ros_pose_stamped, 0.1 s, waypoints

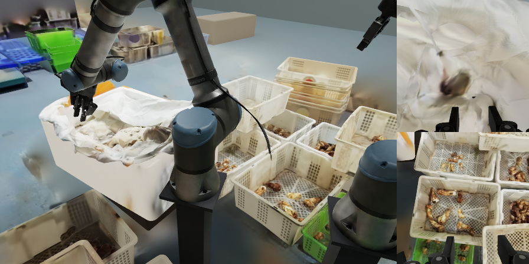R 499 -206 752, 13 33 -93, 93 -36 0, 50. L 196 807 453, -19 33 -92, 23 93 28, 36. Camera -580 16 979, 81 28 -52, 33 -94 0
right_pose: {position: {x: 0.4987, y: -0.2062, z: 0.7523}, orientation: {x: -0.810, y: -0.558, z: -0.149, w: 0.103}}
right_gripper: {position: 0.0499}
left_pose: {position: {x: 0.1959, y: 0.8074, z: 0.4525}, orientation: {x: -0.101, y: -0.976, z: -0.158, w: 0.114}}
left_gripper: {position: 0.0362}

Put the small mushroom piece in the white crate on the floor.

right_pose: {position: {x: 0.4991, y: -0.2066, z: 0.7513}, orientation: {x: -0.809, y: -0.561, z: -0.145, w: 0.098}}
right_gripper: {position: 0.0494}
left_pose: {position: {x: 0.1947, y: 0.8103, z: 0.4369}, orientation: {x: -0.101, y: -0.976, z: -0.157, w: 0.114}}
left_gripper: {position: 0.0357}
